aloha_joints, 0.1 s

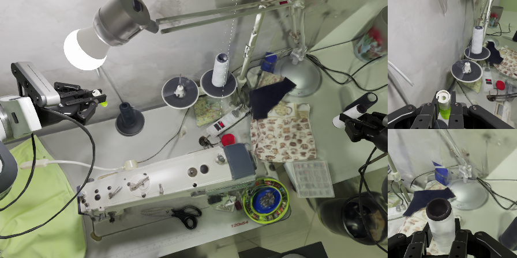R joints 16 -51 -70 -169 -11 177 -54, 403 -539 203, 81 8 -58, 10 -100 0, 34. L joints -93 -46 81 -136 -6 162 66, 595 130 281, 39 -75 -54, -89 -47 0, 18. Camera 226 -30 831, 37 -9 -93, -25 -97 0
[-1.624, -0.811, 1.414, -2.366, -0.101, 2.834, 1.147, 0.20, 0.279, -0.898, -1.230, -2.945, -0.197, 3.083, -0.937, 0.39]

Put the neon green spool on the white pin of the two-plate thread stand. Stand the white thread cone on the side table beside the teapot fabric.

[-1.675, -0.790, 1.420, -2.367, -0.113, 2.880, 1.123, 0.00, 0.357, -0.899, -1.381, -2.917, -0.212, 3.123, -1.026, 0.00]
